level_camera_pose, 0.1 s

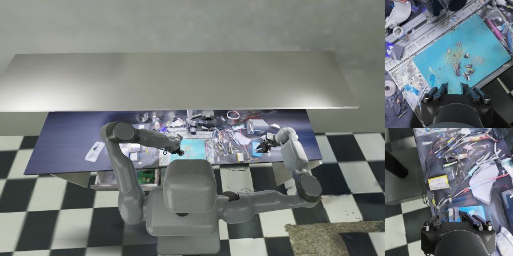R 459 1286 494, -27 96 6, 20 0 98, 27. L -99 1290 472, 10 99 14, 83 0 -56, 33. Camera 1355, -1 88 47, 100 1 0
R615822374473596506520500598027 L475822368510599514583500444033

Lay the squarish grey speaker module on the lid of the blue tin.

R622824373473596508528500596017 L485826368509599514583500444033
